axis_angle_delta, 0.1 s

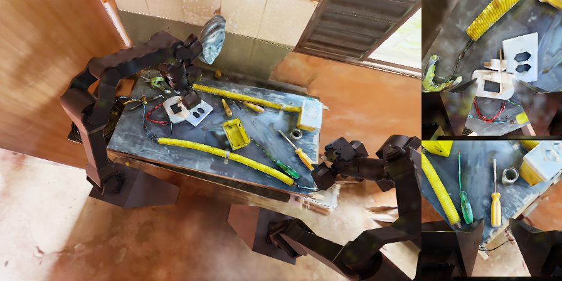R 263 -377 73, 26 30 -92, 77 -64 0, 46. L 379 157 63, 2 2 -100, -61 -79 -3, 62. Camera 37 -59 645, 32 10 -94, 28 -96 0

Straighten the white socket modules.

right position: 0.0 0.0 0.0; gripper: 4.6
left position: 0.1 0.0 -1.7; rotation: -0.32 0.28 0.91 0.2; gripper: 6.3
